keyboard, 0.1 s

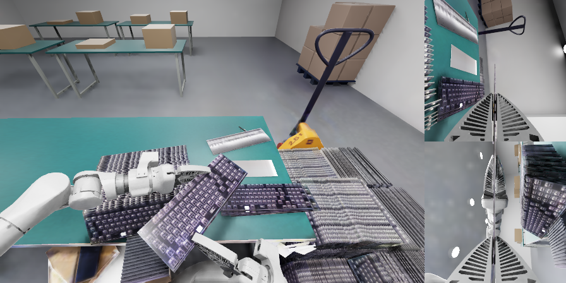R -37 475 162, -85 -27 44, -26 96 9, 4. L -20 463 371, 91 22 34, 26 -96 -8, 5. Base. Camera 675, 0 66 75, 100 0 0

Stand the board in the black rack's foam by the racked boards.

R> f1 z24 L> x5
